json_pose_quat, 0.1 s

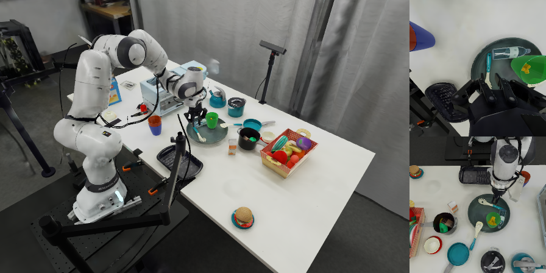R 592 53 80, -1 -1 -100, 92 -39 -1, 37. Camera -199 -748 977, 55 51 -66, 68 -73 0
{"arm": {"position": [0.592, 0.053, 0.080], "rotation": [0.000, -0.834, -0.552, 0.005], "gripper": 0.037}}

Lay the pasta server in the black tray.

{"arm": {"position": [0.596, 0.047, 0.043], "rotation": [0.000, -0.831, -0.556, 0.004], "gripper": 0.036}}
